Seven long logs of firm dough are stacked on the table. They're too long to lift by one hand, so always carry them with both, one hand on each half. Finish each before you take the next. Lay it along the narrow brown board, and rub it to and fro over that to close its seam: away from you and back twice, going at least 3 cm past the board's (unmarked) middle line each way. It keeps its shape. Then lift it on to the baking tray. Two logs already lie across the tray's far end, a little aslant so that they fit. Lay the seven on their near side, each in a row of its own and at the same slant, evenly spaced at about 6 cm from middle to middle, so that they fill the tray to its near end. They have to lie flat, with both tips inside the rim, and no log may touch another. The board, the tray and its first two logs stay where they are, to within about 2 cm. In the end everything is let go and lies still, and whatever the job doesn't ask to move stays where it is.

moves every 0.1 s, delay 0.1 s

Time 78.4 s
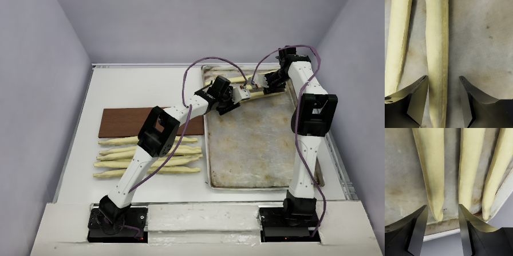C560 R593702421481594530478466591043 L542710403562564545535529411044

R498537500494500502493 L499510504501502499493
R498533500495500501495 L498510503500502499495
R498529501496500501500 L498509503
R498526501497500501500 L497510502
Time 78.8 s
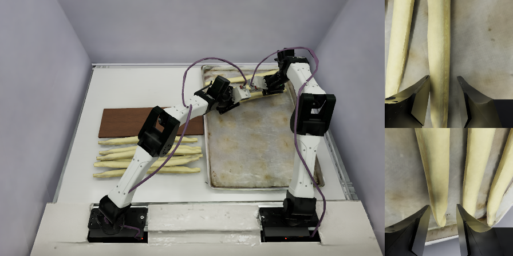C560 R593705421481594528478468592037 L542710404563563546535529411038

R498526500496500501500 L497509502
R498526499496500501500 L497509501
R498527498495500501500 L497510501
R498525498496500501500 L497509501
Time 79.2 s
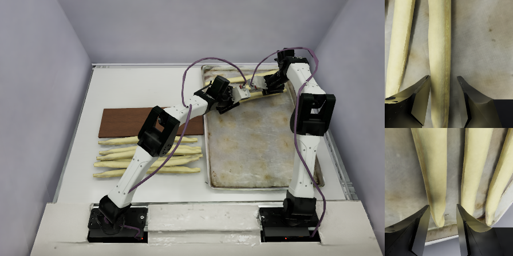C560 R593706422481594529478467592037 L542710404563562546535529411038

R498520498496500501500 L497509500
R498508500 L497509499
R498500501 L497509498
R498500501 L497509498499500503500
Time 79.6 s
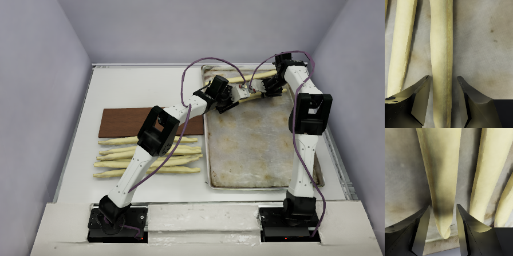C560 R593712421481595525478471593037 L542710405565561545535529411038

L497509498499500503500
R498500499 L497509498498499503500
R498500499 L497509498498499503500
R498500499 L497509498498499502500
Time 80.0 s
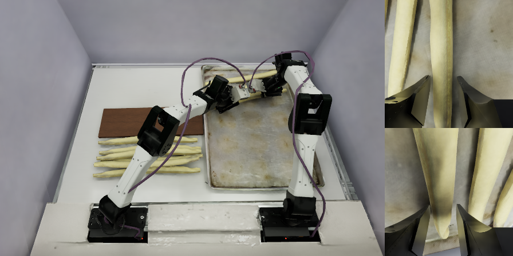C560 R593712422481595526478470593037 L542710405565561545534530411038

R498500499 L497508497
R498500499 L497508497
R498500499 L497508497
R498500499 L497508498498499502500
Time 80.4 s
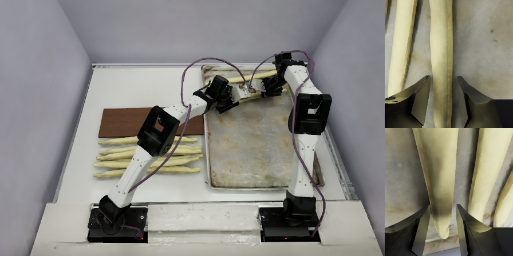C560 R593712422481595525478471593037 L542710405565561545534530411038

R498500499500500501475 L497509497498499502475
R498500498500500501475 L497508497498499502475
R499500499500500501481 L497507498498499502482
R499499500500500501486 L497507497498499502487
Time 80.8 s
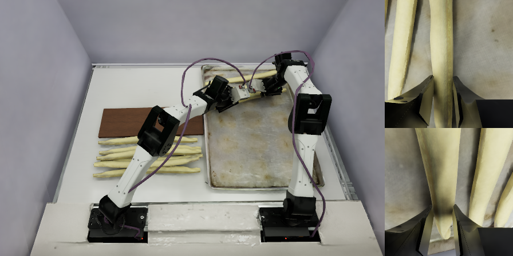C560 R593712421480595525478471593027 L542710405565561546534531411027

R499500500500500501486 L497507496498499502487
R499499500501500501486 L498507496497500502487
R500499499 L498507496498500502490
R500499498 L498507496498500502490
R500492496 L499496495
R501484494 L499487493
R501474491 L500474491497500501490
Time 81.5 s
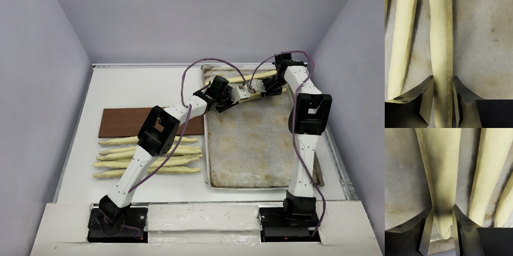C560 R593712421480595525478470593027 L542710405565561546534531411026

R502463488 L502461488
R503454486 L503451487
R505445485 L504443486
R505437488 L504437488
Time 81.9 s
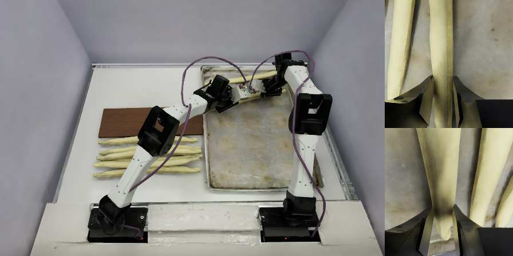C560 R592712419478595522478473594027 L541710404563565544533528410026

R505428492504500499490 L504428492503500497490
R504429498506500498490 L505428496505500496490
R506434503509500498490 L506428500508501495490
R495440501509500499490 L495425498508502494490
